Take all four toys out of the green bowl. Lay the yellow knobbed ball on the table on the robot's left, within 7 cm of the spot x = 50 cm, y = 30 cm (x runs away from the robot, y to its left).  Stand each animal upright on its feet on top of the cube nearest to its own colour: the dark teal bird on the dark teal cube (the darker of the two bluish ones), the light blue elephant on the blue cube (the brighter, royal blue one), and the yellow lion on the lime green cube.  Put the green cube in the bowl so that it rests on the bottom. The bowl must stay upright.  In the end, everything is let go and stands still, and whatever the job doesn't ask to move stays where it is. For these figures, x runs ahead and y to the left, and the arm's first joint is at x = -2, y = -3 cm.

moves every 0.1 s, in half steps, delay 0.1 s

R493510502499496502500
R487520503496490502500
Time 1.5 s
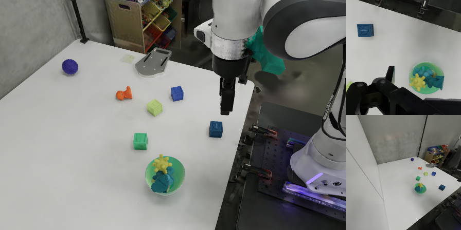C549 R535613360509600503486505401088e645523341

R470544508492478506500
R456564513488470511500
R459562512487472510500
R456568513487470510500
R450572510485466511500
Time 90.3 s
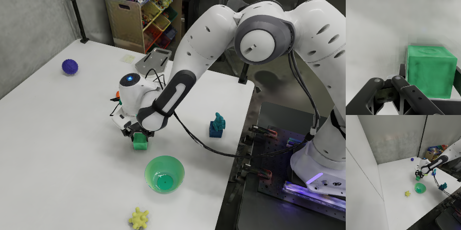C549 R465712399500600500600500497058e553571381

R503500500500500500460
R504500498500500500460
R504500498500500500460
R504500498500500500460
hold
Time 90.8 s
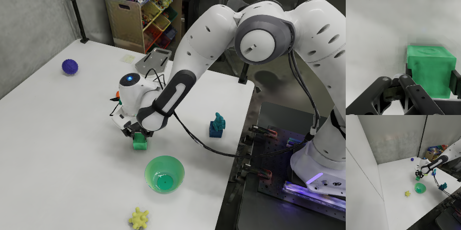C549 R465712399500600500600500497048e553571381

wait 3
R511494496
R519488493
R519466493
R517444496
R518410484500494500490
R522384471498490499490
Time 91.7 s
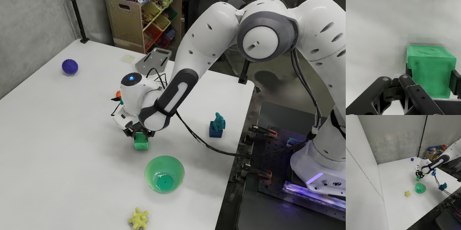C549 R467710398499600501600501497048e555567380

R538376438498486499490
R558376415498482496490
R570398407499480494490
R576418409499482494490
R574436418499484494490
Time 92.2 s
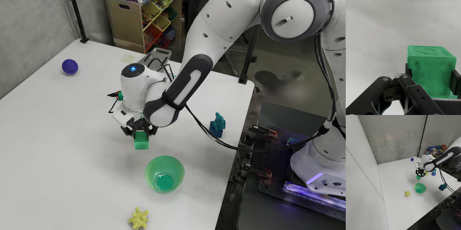C549 R469693387497600500600503503048e561554376

R555454447501488496490
R549462447500490497490
R547466443501490498490
R550466430500488500490
R536470447502492501490
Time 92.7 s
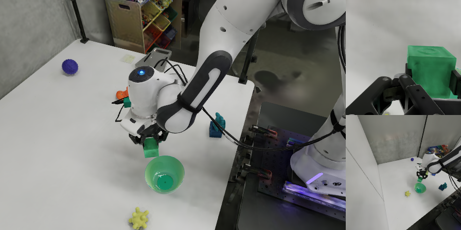C549 R481686373501600500599499512048e568544370

R537472443500492503490
R536476444500492503490
R537480443500492503490
R535480446502492501490
R527490458502492501490
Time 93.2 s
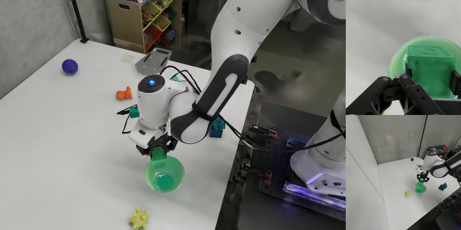C549 R488685361501600499598499518048e571539366

R518498469500494503490
R511504481
R506506487
R502506488500496503490
R499506489
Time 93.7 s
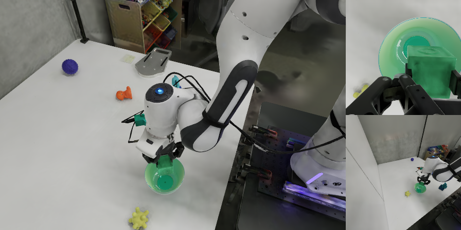C549 R493686355501600500598499521048e572538364

R497506487
R496508489
R494508492
R491506495
R488504498
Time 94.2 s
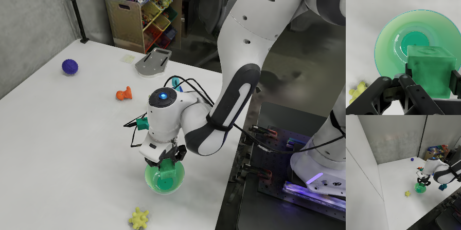C549 R494688353501600500598499522048e572538363

R487502500
R487500503
R487500503
R487500503
R489500501
